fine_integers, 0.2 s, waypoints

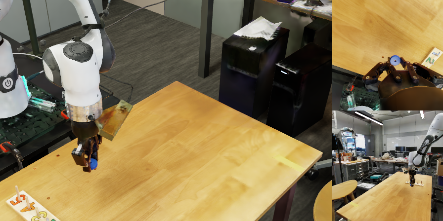R 431 13 69, -1 -1 -100, 46 -89 0, 38. Camera 1215 -488 898, -57 58 -58, 71 70 0
43078,1315,6930,30449,7466,-206,3776

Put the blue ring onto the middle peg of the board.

43787,-6055,7513,31232,3705,-1,2139
